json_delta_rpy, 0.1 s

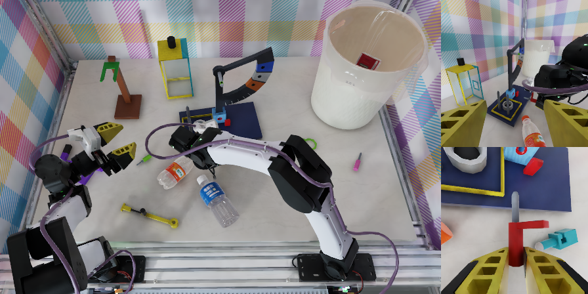R 329 -3 61, 54 -23 -81, 14 -92 36, 15. L 277 237 240, 61 -79 7, -79 -61 1, 63. Camera -166 -6 948, 50 1 -87, -1 -100 -1

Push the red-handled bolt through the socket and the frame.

{"right": {"position": {"x": 2.7, "y": -0.1, "z": -0.3}, "grip": 0.00}, "left": {"grip": 0.68}}
